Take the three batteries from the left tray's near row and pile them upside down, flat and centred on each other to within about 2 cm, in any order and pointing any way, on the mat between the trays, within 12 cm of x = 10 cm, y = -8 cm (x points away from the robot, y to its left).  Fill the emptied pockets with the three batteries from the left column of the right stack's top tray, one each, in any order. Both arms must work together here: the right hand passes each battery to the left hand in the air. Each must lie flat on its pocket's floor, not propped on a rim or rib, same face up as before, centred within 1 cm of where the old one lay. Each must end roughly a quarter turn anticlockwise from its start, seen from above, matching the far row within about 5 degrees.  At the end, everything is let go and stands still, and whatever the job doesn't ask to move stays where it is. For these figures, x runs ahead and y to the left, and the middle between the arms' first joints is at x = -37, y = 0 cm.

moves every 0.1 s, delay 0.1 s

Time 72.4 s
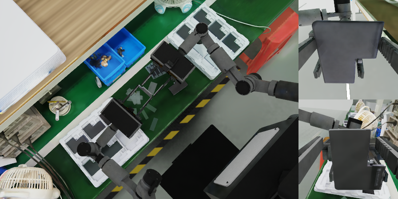C576 R498732315434513426425493565057e593733320 L496744318566475571425493566065e495738222

L503497503
L503497502
L501498501
hold
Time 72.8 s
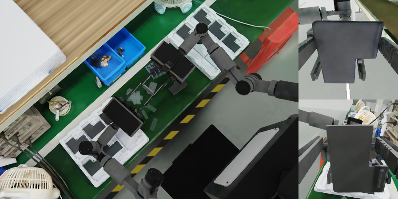C576 R498732315434513426425493565057e593733320 L497743319565474571425493566065e496738222

hold
hold
R500499500500500500475
R500499500500500500475
R500500500500500500485
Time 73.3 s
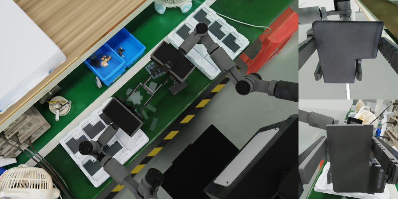C576 R498732315434513426425493565047e593733320 L497743319565474571425493566065e496738222

R500500500500500500490
R500500500500500500490
R500500500500500500490
L500500500501500499522
L500500500501500499522
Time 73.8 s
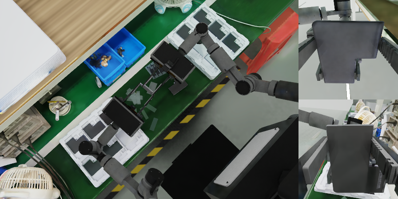C576 R498732315434513426425493565043e593733320 L498743319565474571425493566069e496738222

L499499499500500500514
L499499498
L496497495
L493494492
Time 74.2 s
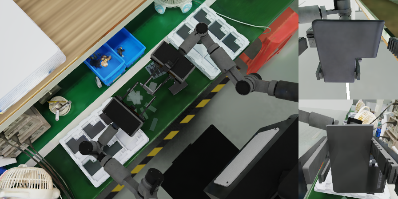C576 R498732315434513426425493565043e593733320 L497743319565473571425493566087e496738222

L493493492
L493493492
L493493492
L493494492
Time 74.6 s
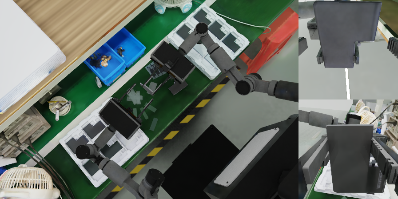C576 R498732315434513426425493565043e593733320 L494739316565473571425493566087e497739222

L493494492
L492493492
L492493492
L493494491
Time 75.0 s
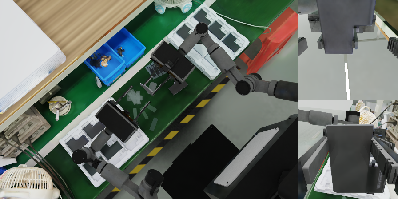C576 R498732315434513426425493565043e593733320 L492737313565473571425493566087e497740221

L496496495
L499499499
hold
hold
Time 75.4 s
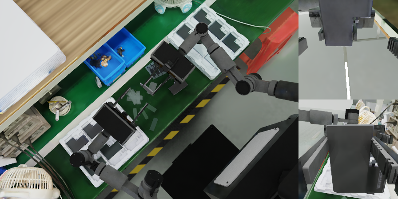C576 R498732315434513426425493565043e593733320 L490735311565473571425493566087e497740220

R501504498501500498490e500501499
R502517491504498493490e500500498
R504534483508496485490e498499498
R508547480513495479490e497499498
R514558483517495475490e497498498
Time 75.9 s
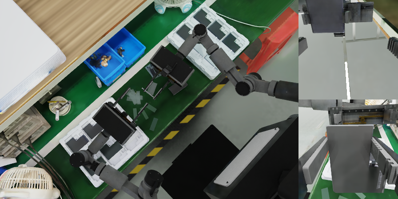C576 R499739312438525425423498563043e593733319 L490735311565473571425493566087e497740220

R521565490521496471490e496498498
R527565502524498469490e496498498
R532563515527501470490e496498497
R534554527528504472490e497500496
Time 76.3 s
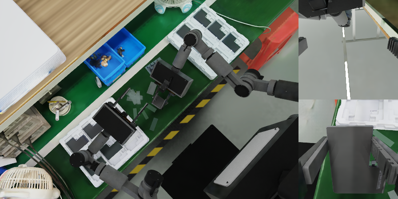C576 R508767308463568437422514561043e592733318 L490735311565473571425493566087e497740220

R534544536529506475490e497499497
R531530541529508479490e498500498
R527518541527508483490e498500498
R522509538523507487490e498499499
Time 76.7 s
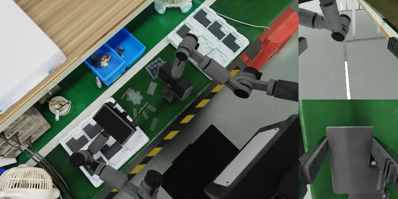C576 R524787324495598481436511576043e591732317 L490735311565473571425493566087e497740220

R516503529517505492490e499500499
R508500517510503496490e500500499
R503500506504501498490e500500500
hold
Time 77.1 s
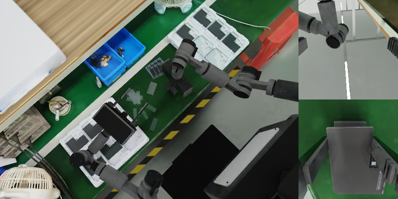C576 R530789335505600503441501581043e590732317 L490735311565473571425493566087e497740220

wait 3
R500504500499501501490
R500509500499501502490
R499509500
R501510499499500500490
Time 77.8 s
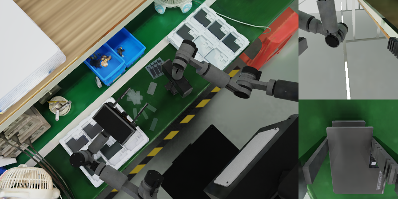C576 R530790335504600503441500581043e591733317 L490735311565473571425493566087e497740220

R500510500
R500510501
R500505500
R500503500
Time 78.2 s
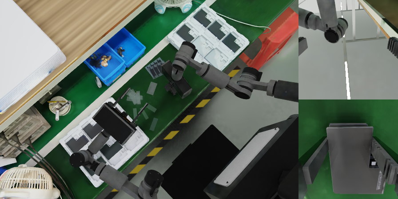C576 R530794335504600503442500581043e592734316 L490735311565473571425493566087e497740220

R500504500
R500504500
R500503500
R500501500500500501514
